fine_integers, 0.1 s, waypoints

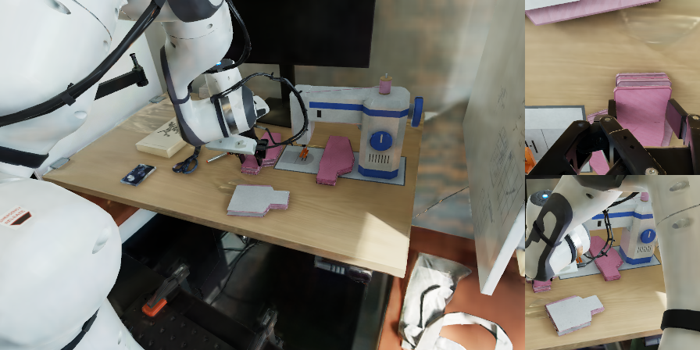R 641 229 34, 25 5 -97, -21 98 0, 53. Camera -14 -303 610, 64 48 -60, 53 -84 -11
64108,22870,3408,-3055,28725,377,5298

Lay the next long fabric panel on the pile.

63996,23213,2897,-2869,28509,421,3460
